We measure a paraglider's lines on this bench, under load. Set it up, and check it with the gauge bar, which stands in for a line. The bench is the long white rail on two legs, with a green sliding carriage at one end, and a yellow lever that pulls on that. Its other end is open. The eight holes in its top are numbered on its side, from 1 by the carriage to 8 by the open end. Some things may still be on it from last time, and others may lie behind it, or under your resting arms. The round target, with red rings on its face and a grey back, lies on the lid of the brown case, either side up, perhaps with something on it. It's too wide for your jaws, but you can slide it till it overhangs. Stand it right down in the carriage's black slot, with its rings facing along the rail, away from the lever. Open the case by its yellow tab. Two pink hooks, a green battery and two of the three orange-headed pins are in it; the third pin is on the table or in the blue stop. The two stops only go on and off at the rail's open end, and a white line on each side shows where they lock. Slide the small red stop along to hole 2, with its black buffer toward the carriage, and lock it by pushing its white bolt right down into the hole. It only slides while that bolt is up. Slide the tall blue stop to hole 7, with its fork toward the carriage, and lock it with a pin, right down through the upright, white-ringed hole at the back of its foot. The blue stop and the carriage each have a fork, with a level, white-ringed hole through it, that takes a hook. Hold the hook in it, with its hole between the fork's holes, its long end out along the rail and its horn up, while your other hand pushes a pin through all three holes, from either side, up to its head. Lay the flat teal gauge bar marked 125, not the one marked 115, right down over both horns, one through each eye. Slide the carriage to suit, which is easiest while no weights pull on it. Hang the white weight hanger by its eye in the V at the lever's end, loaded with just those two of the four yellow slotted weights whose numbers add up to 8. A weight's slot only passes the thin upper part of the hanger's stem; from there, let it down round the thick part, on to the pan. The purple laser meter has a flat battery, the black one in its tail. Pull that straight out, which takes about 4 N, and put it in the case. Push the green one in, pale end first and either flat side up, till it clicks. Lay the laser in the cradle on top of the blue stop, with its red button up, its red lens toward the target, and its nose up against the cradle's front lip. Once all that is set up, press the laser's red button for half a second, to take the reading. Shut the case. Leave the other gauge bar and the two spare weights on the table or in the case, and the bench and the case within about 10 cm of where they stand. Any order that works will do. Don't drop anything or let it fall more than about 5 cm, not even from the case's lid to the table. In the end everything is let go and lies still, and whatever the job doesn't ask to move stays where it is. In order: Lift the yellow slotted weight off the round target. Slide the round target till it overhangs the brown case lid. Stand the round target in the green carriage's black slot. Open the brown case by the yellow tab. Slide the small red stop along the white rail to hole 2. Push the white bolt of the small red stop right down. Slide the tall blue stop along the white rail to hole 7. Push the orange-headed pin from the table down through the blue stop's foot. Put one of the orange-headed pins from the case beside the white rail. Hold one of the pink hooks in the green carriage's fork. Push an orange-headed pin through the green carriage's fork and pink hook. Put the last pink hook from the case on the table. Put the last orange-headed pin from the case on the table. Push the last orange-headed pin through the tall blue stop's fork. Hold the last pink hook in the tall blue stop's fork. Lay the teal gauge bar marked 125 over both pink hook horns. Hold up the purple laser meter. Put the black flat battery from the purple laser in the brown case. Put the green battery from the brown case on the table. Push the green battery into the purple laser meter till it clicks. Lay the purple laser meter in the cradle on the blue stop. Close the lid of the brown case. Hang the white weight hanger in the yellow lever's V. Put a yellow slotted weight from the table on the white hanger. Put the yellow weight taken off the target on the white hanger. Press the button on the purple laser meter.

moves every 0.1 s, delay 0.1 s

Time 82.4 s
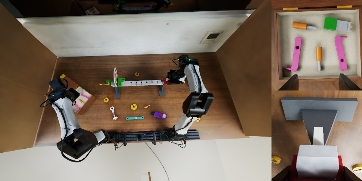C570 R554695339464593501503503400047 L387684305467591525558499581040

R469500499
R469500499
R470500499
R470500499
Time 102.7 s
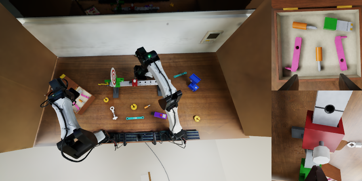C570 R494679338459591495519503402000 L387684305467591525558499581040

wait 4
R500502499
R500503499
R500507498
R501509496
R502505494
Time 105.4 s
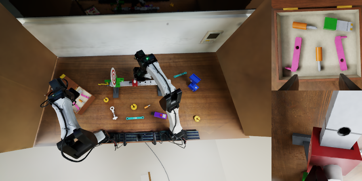C570 R493688340459591495519504402000 L387684305467591525558499581040

R502500492
R503500495
R503500499498500499500
R502500503
R501500506
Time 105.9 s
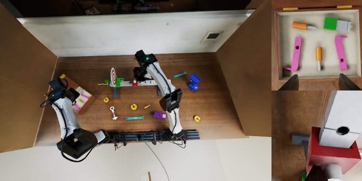C570 R493687340459591495520504402000 L387684305467591525558499581040

R501502506
R501503506
R502498506
R503492506501501501500
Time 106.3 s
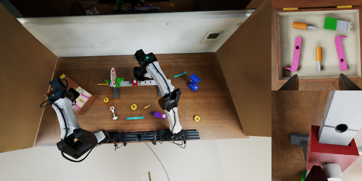C570 R493687340460591494521502402000 L387684305467591525558499581040

R507481505503503503500
R511470504505504504500
R525470497503507504514
R537468488501509504507
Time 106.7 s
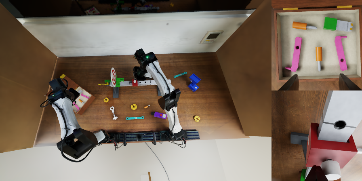C570 R494685340459591495520503402003 L387684305467591525558499581040

R543473483498510504521
R536481485498509504516
R531491490498508503532
R530495491498508502522
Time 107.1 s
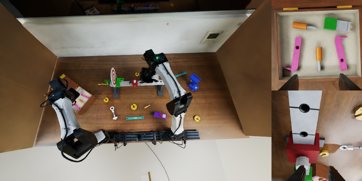C570 R506680332459591492513498401030 L387684305467591525558499581040

R534494490498509502530
R538492489498509502520
R550493483497511502510
R561496477496513502500
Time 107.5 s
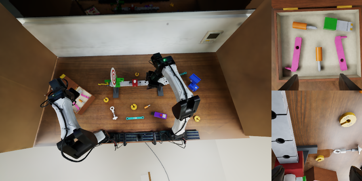C570 R517682326459590489505490401065 L387684305467591525558499581040

R569500475496516502500
R571502476497518503500
R570507479499520503500
R570512482501521503500
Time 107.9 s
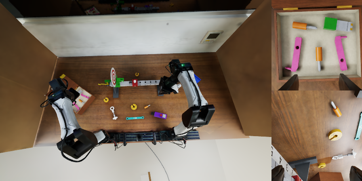C570 R542685315456589489483480404065 L387684305467591525558499581040

R570516487505523502500
R570519493508525502500
R570522498510527502500
R570524502511528501500
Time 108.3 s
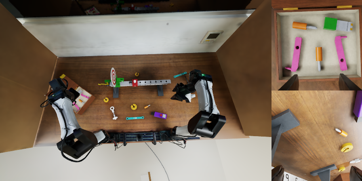C570 R564692311453588503460482410065 L387684305467591525558499581040

R571523507510526500500
R570522511509524499500
R570521519507520497500
R570525523503517497500
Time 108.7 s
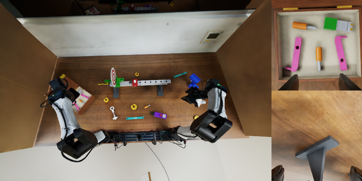C570 R590701313461588528433493426065 L387684305467591525558499581040

R570520532500513495500
R575513541500510491500
R576511545499508488500
R577512544497508487500
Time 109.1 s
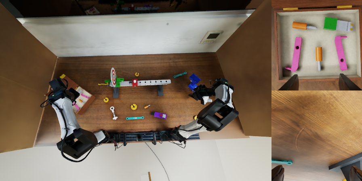C570 R610708325467590530427495432065 L387684305467591525558499581040

R563519537496507488500
R549525530497506490500
R530524518497505493500
R520520511499505495500
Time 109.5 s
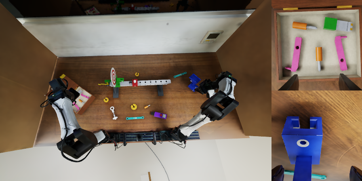C570 R624716335475593527425499434065 L387684305467591525558499581040

R514510507500504496500
R511504506500504497500
R509504503499503498500
R509504503500503498500
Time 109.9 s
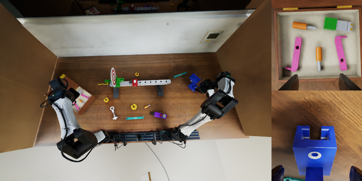C570 R625717336477593528424501435065 L387684305467591525558499581040

R509504503500503498500
R509504503500503499500
R507503502
R507501503
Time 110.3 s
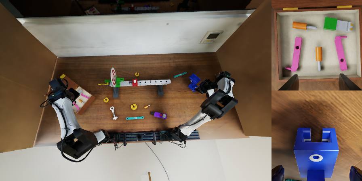C570 R626718336477594527423500436065 L387684305467591525558499581040

R506498502
R505497501
R503499500
R502499500
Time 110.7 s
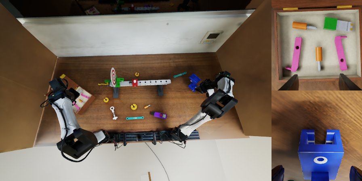C570 R627718337478594528422501437065 L387684305467591525558499581040

hold
hold
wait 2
R499508499
R498515498
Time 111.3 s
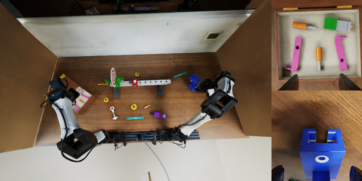C570 R628718338479593529422502437065 L387684305467591525558499581040

R496520496499500500500
R492522491497500502500
R491520492497500502500
R491518493497500502500
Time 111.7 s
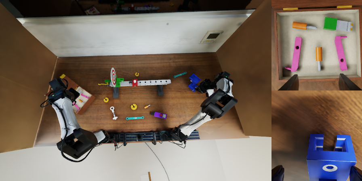C570 R628721339481593531422505437065 L387684305467591525558499581040

R490521493496500502500
R491524492495500502500
R490527492495499502500
R489530492495499502500
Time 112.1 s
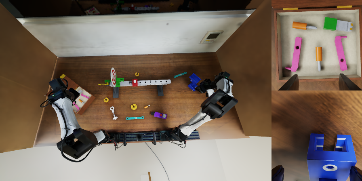C570 R629720339481592533421506439066 L387684305467591525558499581040

R489530490494499502500
R489531488492499502500
R489531487491499502500
R489531487491499502500
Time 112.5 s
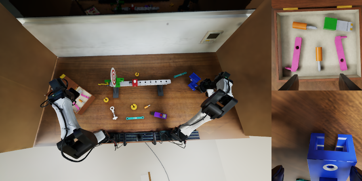C570 R629720340482592536421508439066 L387684305467591525558499581040

R489531487492498502500
R489531487492498502500
R488531487491498502500
R489531487491498502500
R489531487492498502500
R495517492495499501500
R500503498499500500500
R500504498
R500504498
R499505498
R499504498
R499504498
R499505498
R499504498
R499504498
R499504498
R499504498
R499504498
R499504498
R499504498
R500504498
R500504498
R502494494
R504483490
R505473488
R509463488
R511461499505500497500
R509464506507499496500
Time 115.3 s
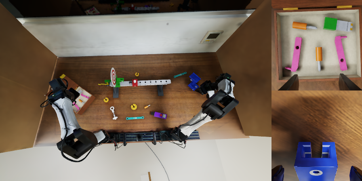C570 R630719335480593529421502439066 L387684305467591525558499581040

R504467508507499497500
R504468508507499497500
R504468509508500497500
R503469509507500498500
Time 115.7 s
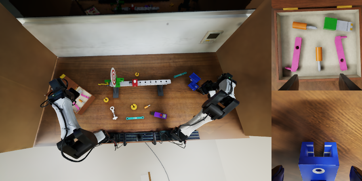C570 R630718335480594529421503438066 L387684305467591525558499581040

R503471507507500498500
R502476506506500498500
R500486504504500500500
R499496501
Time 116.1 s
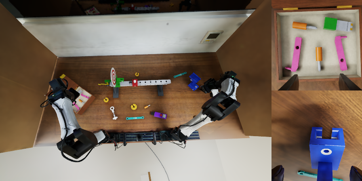C570 R631711337483592535422509438066 L387684305467591525558499581040

R498503500
R499504500
R499504499
R499504499
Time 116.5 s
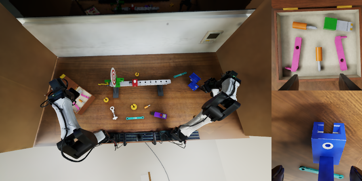C570 R631710337482592535422509439066 L387684305467591525558499581040

R499504499
R500504499
R500504499
R500504499
R500504499
R500504499
R499503499
R499503499
R499503499
R500503500
R499503500
R496508498496500501500
R492511496494500502500
R492513496493500502500
R495512499495500500500
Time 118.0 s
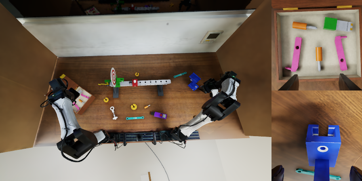C570 R630712335479592532421504438066 L387684305467591525558499581040

R495511502497500499500
R494511503
R493512504
R492514502497500500500
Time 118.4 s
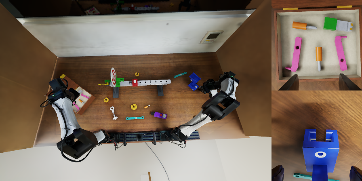C570 R630714336480593531422504438066 L387684305467591525558499581040

R493514502497500500500
R493512500497500500500
R494509500497500500500
R494507500
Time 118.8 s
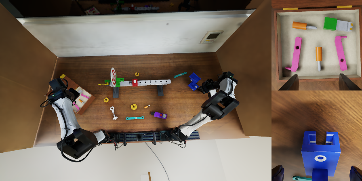C570 R629716336480593531422504438066 L387684305467591525558499581040

R495507500
R494507500
R495506500
R497504500
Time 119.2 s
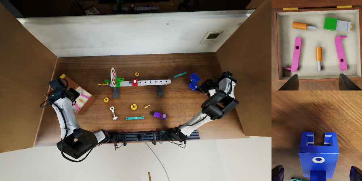C570 R628717336480594529422502438066 L387684305467591525558499581040

R500502500
hold
hold
hold
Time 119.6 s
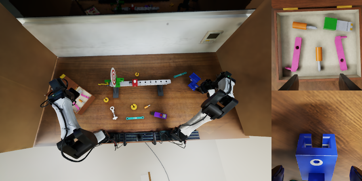C570 R628718336480594528422502438066 L387684305467591525558499581040

hold
R498508503
R497515505
R495519505
R495515503
R496511503
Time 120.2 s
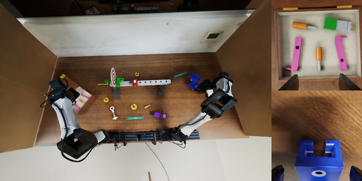C570 R627723338480594528422502438066 L387684305467591525558499581040

R497508503
R497508503
R497508502
R497508502
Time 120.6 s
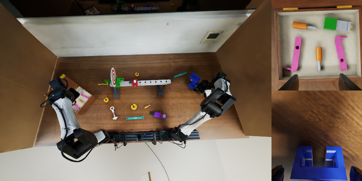C570 R626726339480594529422502438066 L387684305467591525558499581040

R497508502
R497507502
R498505501
R499502500
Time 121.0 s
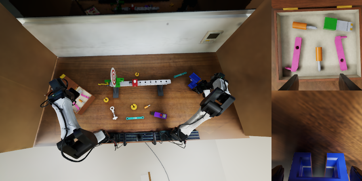C570 R626728339480594529422502438066 L387684305467591525558499581040

hold
hold
hold
R500500500500500501468
R500500500500500501468
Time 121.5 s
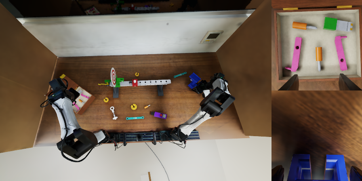C570 R626728339480594528422502438050 L387684305467591525558499581040

R500499500501500501485
R500500500500500500488
R500500500500500500488
R500500500500500500488
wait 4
R500493500
R500487500
R489471501501491499490
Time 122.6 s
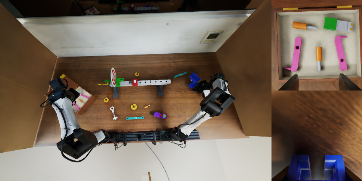C570 R625728339479594528422501438047 L387684305467591525558499581040

R478455503502483499490
R466444509505471497490
R459435516510463494490
R455431518513458493490
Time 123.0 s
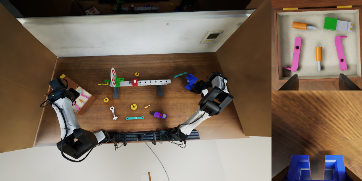C570 R615724336469594515433490426047 L387684305467591525558499581040

R454430516514457494490
R453433514513456495490
R451436511513456495490
R453445510513463496490
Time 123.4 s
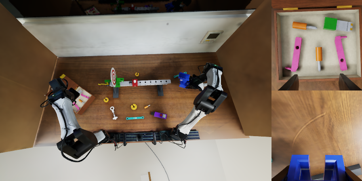C570 R594708338463593500476490403047 L387684305467591525558499581040

R456453509513471496490
R469462507512483497490
R478468505511491497490
R490472503509497498490
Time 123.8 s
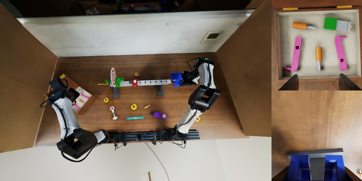C570 R581702340465593495500495400047 L387684305467591525558499581040

R496475501508499498490
R498479501507499499490
R498480501506500499490
R498479501506500499490
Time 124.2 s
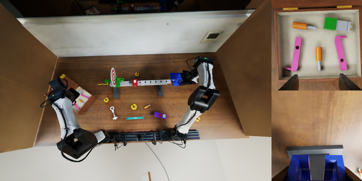C570 R581701340465594496501496400047 L387684305467591525558499581040

R498479501506500499490
R498481501506499499490
R498487501505499499490
R498495501
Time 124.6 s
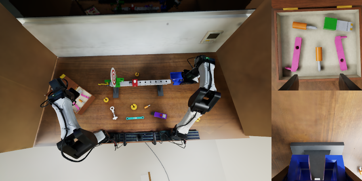C570 R581696340467594501501501400047 L387684305467591525558499581040

hold
R499503500
R500503500
R500503500
R500502500
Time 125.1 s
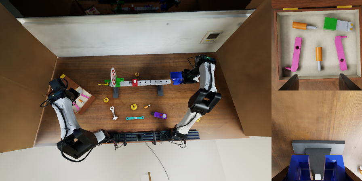C570 R580695340467594501501502400047 L387684305467591525558499581040

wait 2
R497502500499501502490
R494503500498501503490
R493503500498501503490
R491504500498501502490
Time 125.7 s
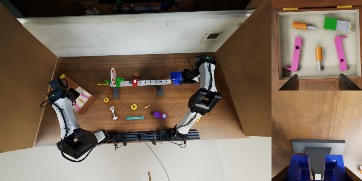C570 R580695340466594502502502400047 L387684305467591525558499581040

R490504500498501502490
R491504500498502502490
R494502500
R497501500
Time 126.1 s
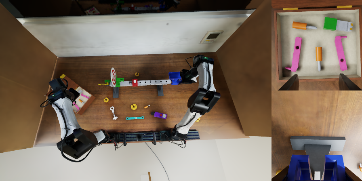C570 R577696340464593500503501400047 L387684305467591525558499581040

hold
hold
hold
R497500500
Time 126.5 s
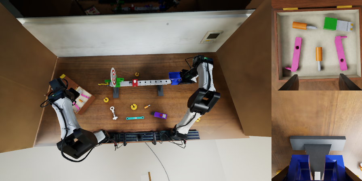C570 R577696340464593500502501400047 L387684305467591525558499581040

R496499500
R493499500499501499490
R492497500
R493497499
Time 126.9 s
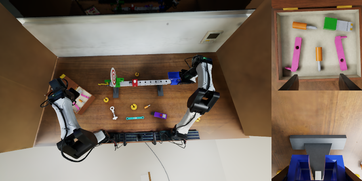C570 R575697340464593499501500400047 L387684305467591525558499581040

R493497499
R491497499
R491498499
R491498499
